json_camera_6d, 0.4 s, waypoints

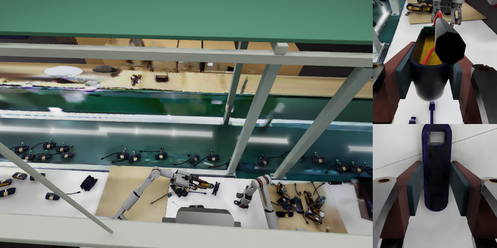R 353 512 1238, -1 64 77, 36 -72 60, 26. L 113 377 1192, 93 33 17, -15 76 -64, 28. Camera 1289, 0 -65 -76
{"right": {"position": [0.353, 0.512, 1.238], "rotation": [-0.934, -0.279, 0.223, 0.357, -0.717, 0.599], "gripper": 0.026}, "left": {"position": [0.113, 0.377, 1.192], "rotation": [0.335, -0.569, -0.751, -0.149, 0.755, -0.638], "gripper": 0.028}}

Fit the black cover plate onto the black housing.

{"right": {"position": [0.353, 0.503, 1.227], "rotation": [-0.933, -0.278, 0.229, 0.360, -0.714, 0.601], "gripper": 0.000}, "left": {"position": [0.113, 0.376, 1.189], "rotation": [0.320, -0.570, -0.757, -0.145, 0.760, -0.633], "gripper": 0.000}}
